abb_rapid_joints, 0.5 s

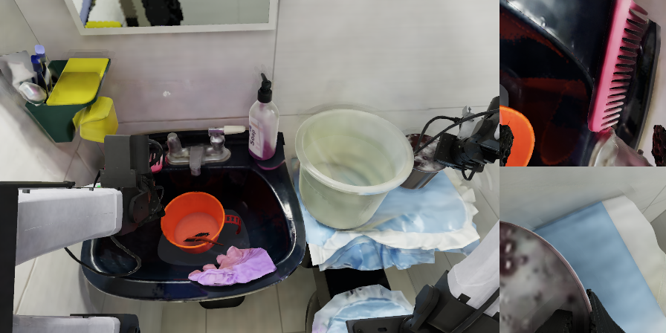R joints -36 119 65 -4 -11 -8, 393 -480 87, 52 -15 -84, -41 -91 -9, 9. L joints -4 79 24 9 -15 -105, 325 247 147, 68 20 -71, 68 20 71, 93. Camera -52 52 667, 61 -6 -79, -8 -100 1
T_ROB_R: MoveAbsJ [-36.4,119.3,64.7,-3.7,-11.4,-7.8], vmax, fine, tool0;
T_ROB_R: g_MoveTo 8.6;
T_ROB_L: MoveAbsJ [-4.1,79.2,23.9,8.8,-15.3,-105.2], vmax, fine, tool0;
T_ROB_L: g_MoveTo 92.9;

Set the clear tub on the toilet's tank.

T_ROB_R: MoveAbsJ [-36.0,121.4,63.9,-4.1,-13.5,-7.3], vmax, fine, tool0;
T_ROB_R: g_MoveTo 0.0;
T_ROB_L: MoveAbsJ [-4.0,79.0,24.1,8.0,-15.1,-105.2], vmax, fine, tool0;
T_ROB_L: g_MoveTo 94.0;
